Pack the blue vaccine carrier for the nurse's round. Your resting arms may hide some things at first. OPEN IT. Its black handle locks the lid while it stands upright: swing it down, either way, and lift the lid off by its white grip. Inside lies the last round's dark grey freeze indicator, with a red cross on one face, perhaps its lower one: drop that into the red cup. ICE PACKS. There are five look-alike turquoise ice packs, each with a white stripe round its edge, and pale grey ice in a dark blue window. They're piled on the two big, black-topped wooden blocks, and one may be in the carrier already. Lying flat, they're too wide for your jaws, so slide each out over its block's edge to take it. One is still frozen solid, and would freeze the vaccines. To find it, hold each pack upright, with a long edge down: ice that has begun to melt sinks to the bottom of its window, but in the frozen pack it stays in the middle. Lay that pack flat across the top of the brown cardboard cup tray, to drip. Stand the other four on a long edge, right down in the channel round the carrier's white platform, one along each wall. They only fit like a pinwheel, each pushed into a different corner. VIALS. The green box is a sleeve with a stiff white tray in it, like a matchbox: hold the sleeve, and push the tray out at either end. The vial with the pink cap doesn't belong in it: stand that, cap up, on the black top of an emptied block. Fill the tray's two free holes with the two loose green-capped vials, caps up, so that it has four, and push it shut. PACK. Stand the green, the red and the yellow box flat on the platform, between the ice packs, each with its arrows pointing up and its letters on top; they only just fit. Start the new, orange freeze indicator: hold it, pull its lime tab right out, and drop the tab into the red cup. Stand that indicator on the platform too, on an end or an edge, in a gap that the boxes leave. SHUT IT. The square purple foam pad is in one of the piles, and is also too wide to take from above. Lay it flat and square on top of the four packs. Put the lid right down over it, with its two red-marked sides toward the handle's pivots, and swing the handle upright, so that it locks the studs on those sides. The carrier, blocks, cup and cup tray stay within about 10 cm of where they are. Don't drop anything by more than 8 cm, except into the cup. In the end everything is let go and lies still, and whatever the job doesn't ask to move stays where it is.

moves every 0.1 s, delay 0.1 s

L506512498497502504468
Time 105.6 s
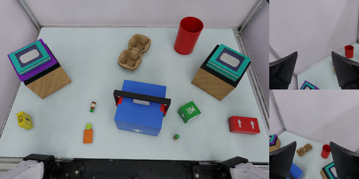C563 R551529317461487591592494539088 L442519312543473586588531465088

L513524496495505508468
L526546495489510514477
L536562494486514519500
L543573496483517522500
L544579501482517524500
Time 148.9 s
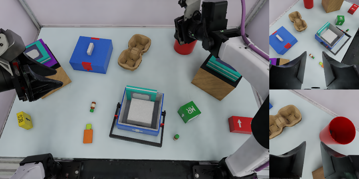C563 R542629375463552577585486550039 L450596306577538552556500417040

R448531416475465479500
R450526415476465480500
R450517416478465481500
R451514419479466482500
R453516420479466482500
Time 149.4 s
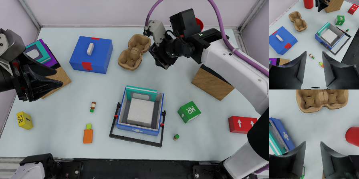C563 R521637347451576543554487583039 L450596306577538552556500417040

R460519431480471483500
R467522439481475484500
R479519454485483487500
R487514467489488491500
R496508478492493494500
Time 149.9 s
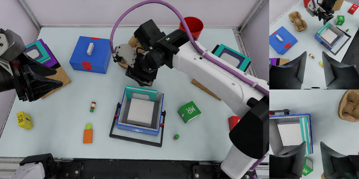C563 R504642328455588515523495597039 L450596306577538552556500417040

R499504486494496496500
R499502489495497497500
R498502490496497497500
R498502490496497497500
R498502491496497497500
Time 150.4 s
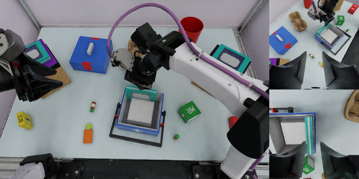C563 R504643325457589512521497598039 L450596306577538552556500417040

R499502491496497498500
R500502493496498498500
R501502495497499499500
R500500498
hold
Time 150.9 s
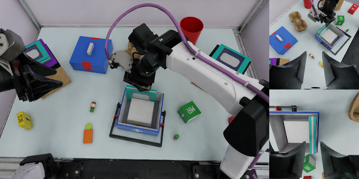C563 R504643323459591507518500598039 L450596306577538552556500417040

hold
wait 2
R497509504502501501500
R494519507503501502500
R495529506503501502500
R498538503
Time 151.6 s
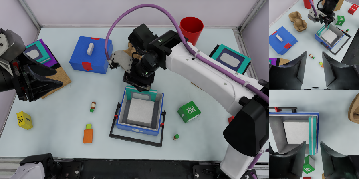C563 R503645324457590508518500598039 L450596306577538552556500417040

R501535500500501500500
R502527499500501499500
R501517500
R501513500
R502511500
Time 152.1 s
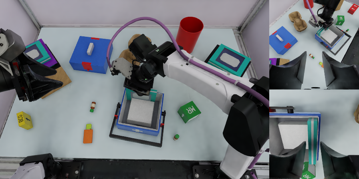C563 R503653323458590508518500598039 L450596306577538552556500417040

R503511499
R504511499
R504511498
R503510498
R502506500
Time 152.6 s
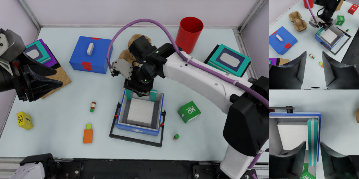C563 R503655323458591507518501598039 L450596306577538552556500417040

R501502502
hold
hold
hold
hold
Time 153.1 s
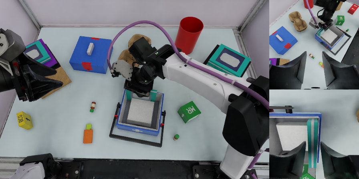C563 R503656323458590508518500598039 L450596306577538552556500417040

hold
R501500499500500500462
R501500499500500500462
R501500499500500500475
R501500500500500500481
